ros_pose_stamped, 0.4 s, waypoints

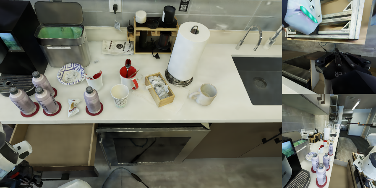R 132 177 177, -22 -33 -92, -6 94 -33, 0. Camera 13 -203 1047, 56 -3 -82, 2 -100 5
pose: {position: {x: 0.1319, y: 0.1769, z: 0.1768}, orientation: {x: 0.013, y: -0.979, z: 0.168, w: 0.116}}
gripper: {position: 0.0002}

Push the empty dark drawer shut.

pose: {position: {x: 0.1081, y: 0.2276, z: 0.1585}, orientation: {x: 0.117, y: -0.956, z: 0.264, w: -0.057}}
gripper: {position: 0.0000}
